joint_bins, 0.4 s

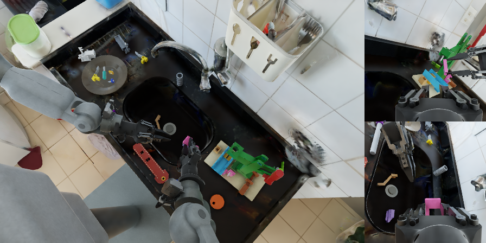R joints 35 27 -96 130 28 -24 4, 439 -31 333, 55 59 -60, 74 0 68, 32. L joints 2 -21 77 -120 -85 -18 -3, 403 40 303, 60 -75 -27, -59 -65 48, 23. Camera 293 -157 1080, 23 25 -94, 73 -68 0

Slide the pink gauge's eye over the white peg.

106 134 122 119 112 143 158 0 128 128 128 128 128 128 128 62
